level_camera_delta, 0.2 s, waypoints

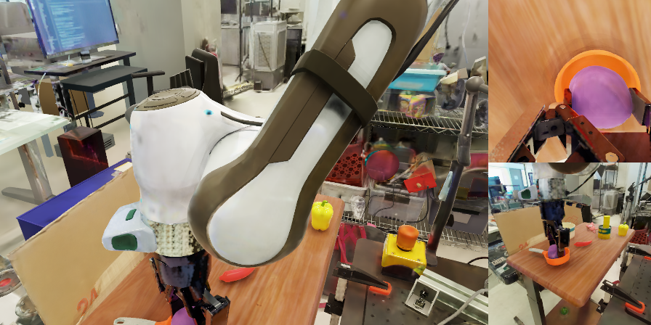R -78 445 337, 1 100 -1, 72 -1 -70, 61. Camera 486, 0 46 89, 100 0 0

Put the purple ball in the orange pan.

R495504503501500500512
